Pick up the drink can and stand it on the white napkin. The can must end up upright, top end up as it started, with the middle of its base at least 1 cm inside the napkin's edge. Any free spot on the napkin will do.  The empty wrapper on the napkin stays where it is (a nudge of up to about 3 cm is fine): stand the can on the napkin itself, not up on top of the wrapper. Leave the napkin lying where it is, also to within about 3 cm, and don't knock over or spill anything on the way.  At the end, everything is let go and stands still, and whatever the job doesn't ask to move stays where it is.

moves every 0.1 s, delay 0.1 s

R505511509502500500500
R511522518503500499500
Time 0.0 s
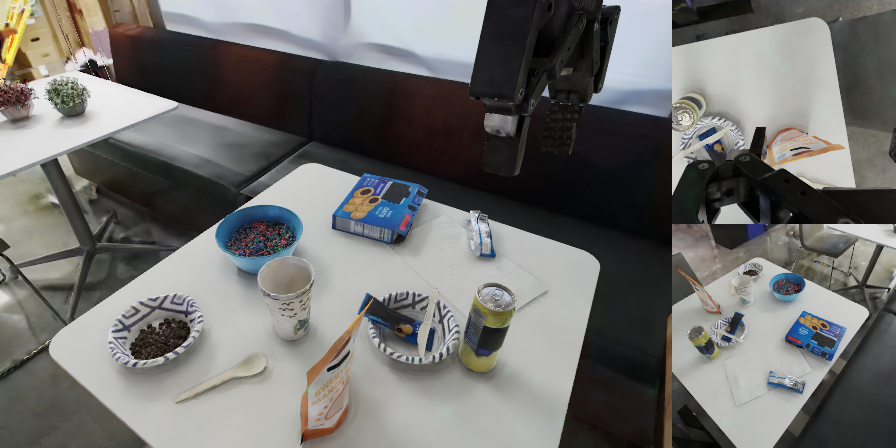C538 R533540315496597475429479433089e649479292

R515532527505500499500
R513526525504499500500
R515528527505499501500
R516528529506499501500
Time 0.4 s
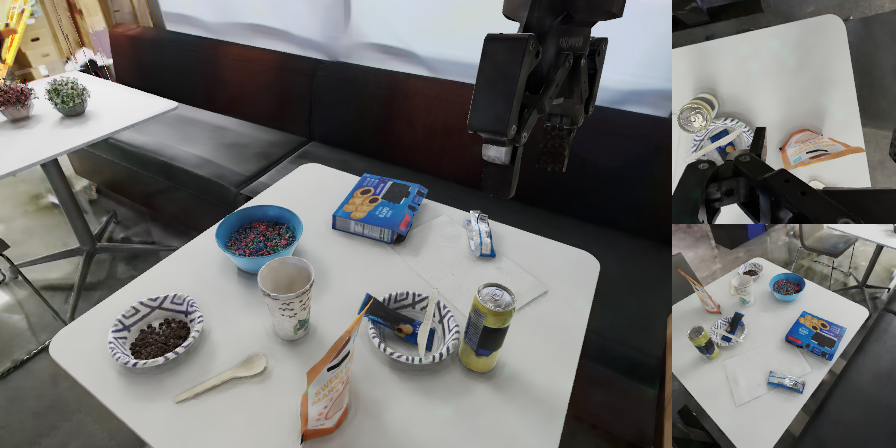C538 R536548319498597476428482433089e649479293

R519533533507499501500
R517525526506499502500
R517526526506498502500
R518528528507498502500
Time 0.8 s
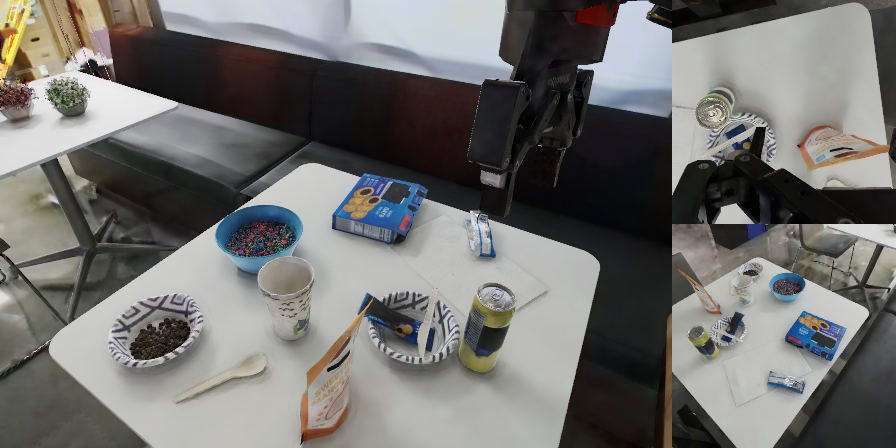C538 R539556326499598480427485433089e650479292

R520532532508498501500
R517525525506499501500
R517527525506499501500
R517529526507498501500
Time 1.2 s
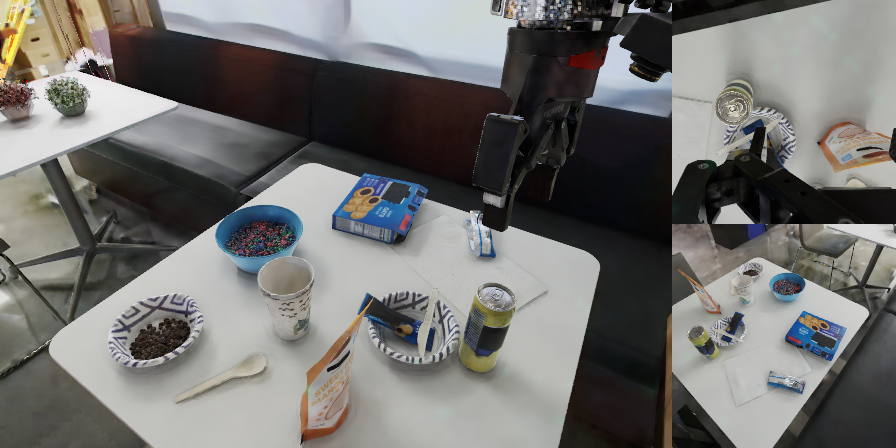C538 R543565333499599484428488432089e650479292

R518535530508498501500
R515527523506498501500
R515529523506498501500
R514532523506498501500
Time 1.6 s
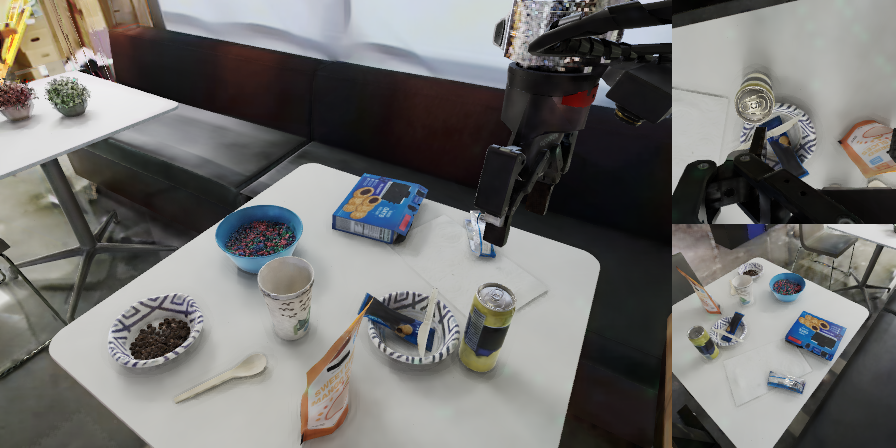C538 R547574339500599488428491431089e650479292

R515538527507498500500
R512530522506498500500
R511533520506498500500
R510536520506498500500
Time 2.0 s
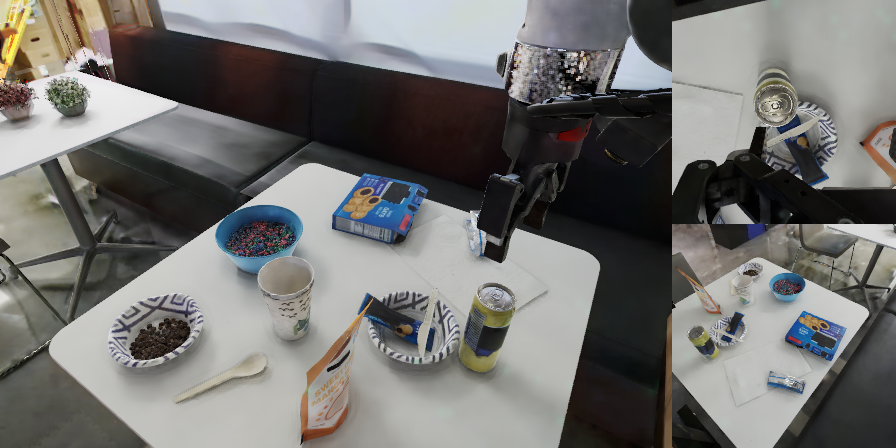C538 R550583344500600492428495431089e649479292

R510539520506498500500
R509533518505498500500
R507530515504498500500
R504526512504498500500
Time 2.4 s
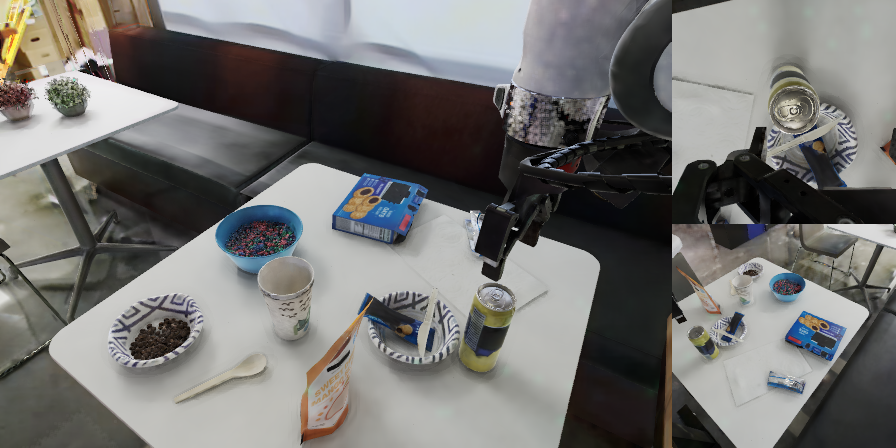C538 R552593347500600496428497431089e646478294

R503524511503498500500
R503521510503498500500
R503518509503498500500
R503515509503498500500
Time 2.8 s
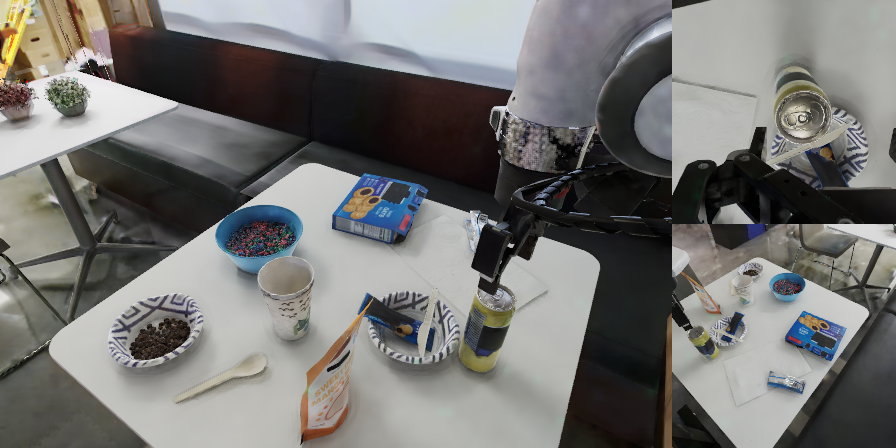C538 R553600348500600497428498431089e642477296

R503512509503498500500
R502511509503498500500
R502511509503498501500
R502511508503498501500
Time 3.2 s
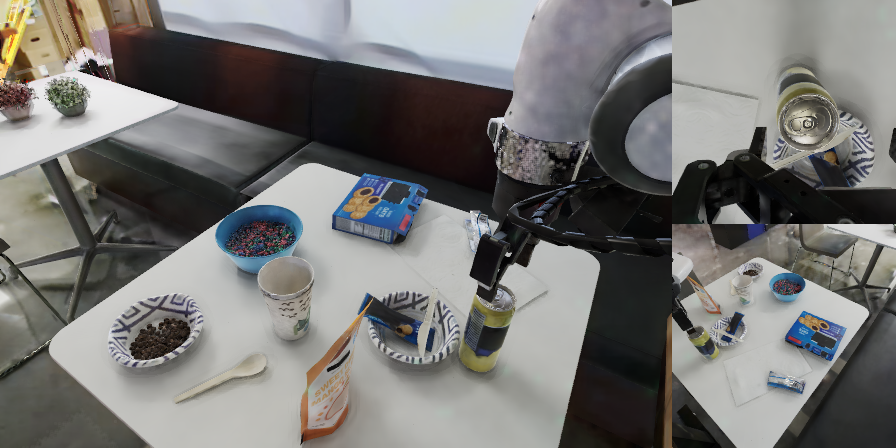C538 R553604349501600498428499430089e640477298

R503508507503498500500
R503505507
R502503507
R501501507
